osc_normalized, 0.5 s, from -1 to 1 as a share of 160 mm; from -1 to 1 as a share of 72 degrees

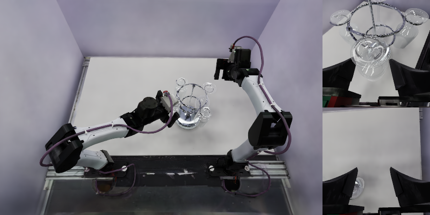R 435 -296 221, 76 -1 -65, -3 -100 -3, 86. L 240 -20 200, 54 -80 -27, -84 -54 -8, 86. Camera -203 58 957, 51 -3 -86, -1 -100 3

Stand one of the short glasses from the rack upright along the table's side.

[0.000, 0.000, 0.000, 0.000, 0.000, 0.000, -1.00, 0.005, 0.000, 0.005, -0.001, -0.001, 0.004, -0.25]
